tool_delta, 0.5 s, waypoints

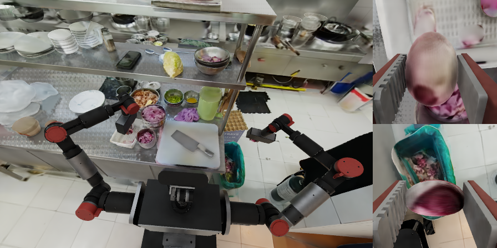R 481 858 549, 12 93 35, 95 0 -32, 38. L -325 765 541, -20 98 6, 28 -1 96, 33. Camera 920, 3 79 62, 100 -3 0

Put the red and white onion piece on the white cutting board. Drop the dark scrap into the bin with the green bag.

R500500500500500500511 L502498503500500501496
